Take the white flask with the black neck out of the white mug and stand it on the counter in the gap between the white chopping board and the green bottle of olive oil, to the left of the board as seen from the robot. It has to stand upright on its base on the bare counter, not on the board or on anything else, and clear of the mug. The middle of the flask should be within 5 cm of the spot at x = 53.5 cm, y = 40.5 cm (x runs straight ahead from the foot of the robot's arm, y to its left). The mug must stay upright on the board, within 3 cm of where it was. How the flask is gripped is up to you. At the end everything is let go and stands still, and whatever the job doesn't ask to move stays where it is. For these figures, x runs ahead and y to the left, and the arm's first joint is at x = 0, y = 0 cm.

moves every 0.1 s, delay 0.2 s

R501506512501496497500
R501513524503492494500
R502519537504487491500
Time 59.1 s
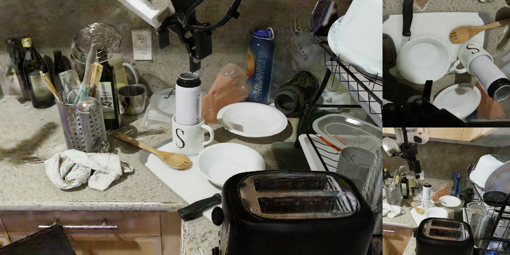C531 R493555410500595532435476572088e404489307

R502523544505485490500
R502521541505486491500
R503521541505486490500
R504520542506485490500
R503517538505486491500
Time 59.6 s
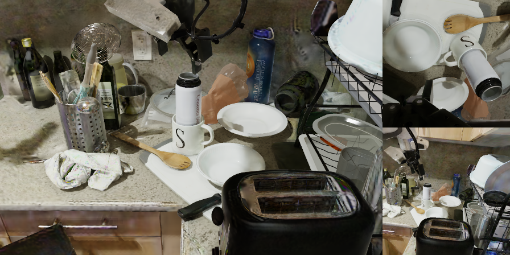C531 R493562422505593535423481561088e408488311

R503519540505485491500
R504519542506485490500
R504517540506486490500
R504518540505486490500
R503517538505487491500
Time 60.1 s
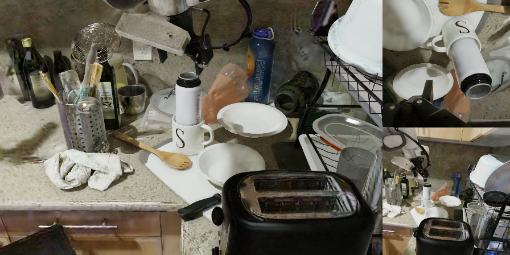C531 R493569436509590542412488546088e414487317

R503515536505488492500
R504511530504490493500
R505507527504492494500
R505504524504493495500
R505502522503494496500
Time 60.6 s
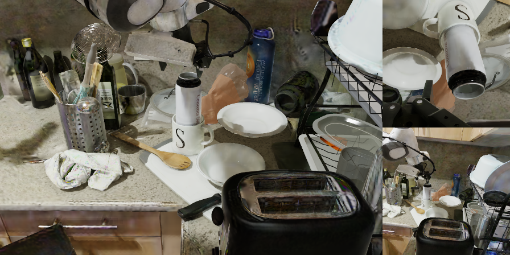C531 R493577447512588547406495533088e420487325

R504502520503495496500
R504501518503496497500
R504501517503496497500
R504501517503496497500
R504500516503496497500
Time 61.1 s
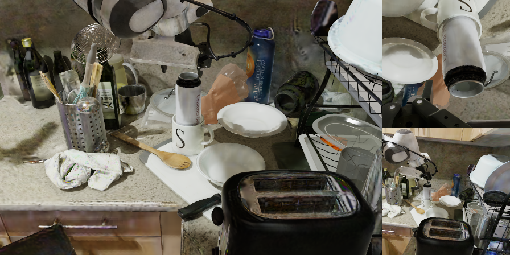C531 R494579452512586549404498528088e422488329

R504499514502497498500
R503498511502498498500
R503497509
R503496508
R503496507
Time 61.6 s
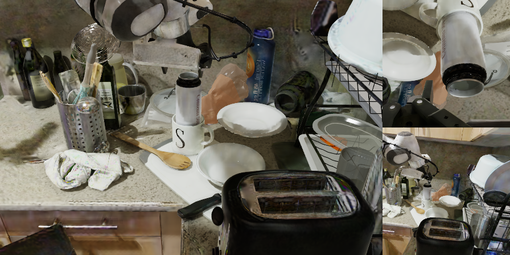C531 R494580455512586550403499525088e423488331

R503496507
R503497506
R502499504
R501500503
hold
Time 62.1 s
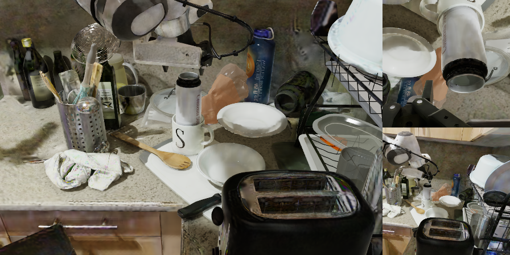C531 R494579456513585551403500524088e424488332

hold
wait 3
R501510505
R503521511
R504530516
R505533519
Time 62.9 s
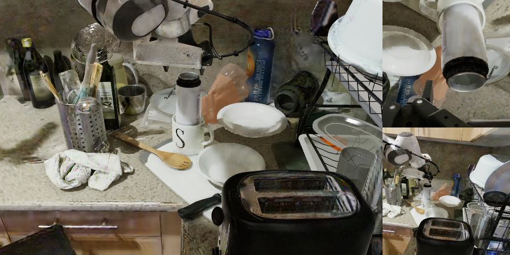C531 R495580457513585552403500524088e425488333

R506530519
R505522516
R505516513
R504512511
R503510510
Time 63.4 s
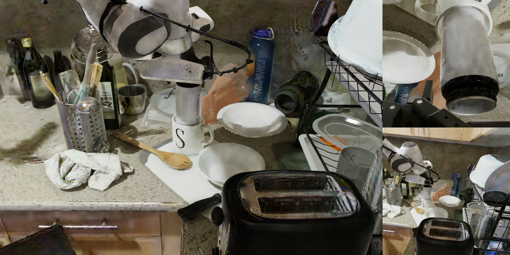C531 R496591462513585551403500524088e429491341

R502509509
R501508508
R501508507
R502508507
R502507506
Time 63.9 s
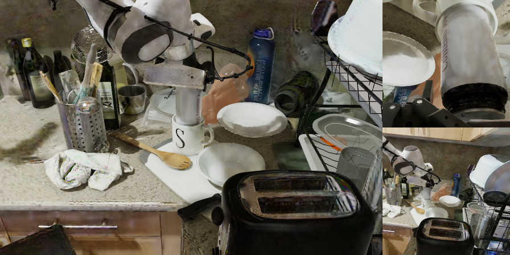C531 R497595465513585551403500524088e432492345

R501505505
R501502503
R500500502
hold
hold
